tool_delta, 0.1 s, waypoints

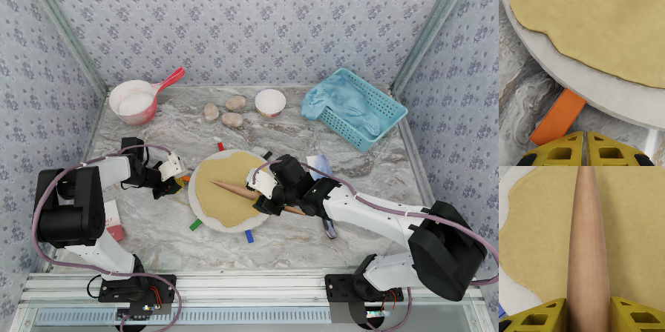R 22 765 343, -58 76 29, 39 -5 92, 27. L -227 834 419, 61 77 20, 36 -5 -93, 0. Camera 857, -1 86 50, 100 1 0

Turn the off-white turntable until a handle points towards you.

R542482504514512481489 L511473511505498503500
